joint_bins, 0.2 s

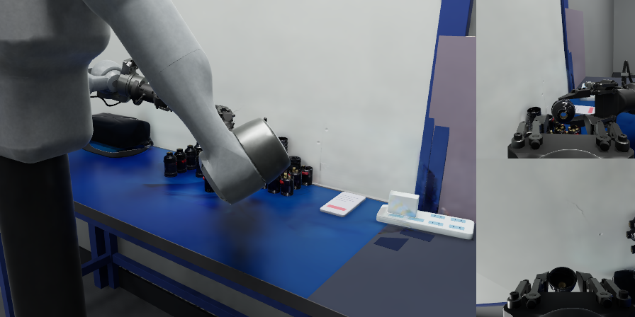R joints -51 56 -11 82 127 -20 -28, 546 -4 204, 65 73 19, 1 24 -97, 40. L joints 39 -56 -6 -83 -22 3 58, 530 44 217, 29 -93 -22, -96 -28 -8, 52. Camera -461 -743 475, 79 52 -31, 55 -83 0

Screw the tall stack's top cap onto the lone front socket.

128 128 128 128 128 128 128 79 128 128 128 128 128 128 128 148
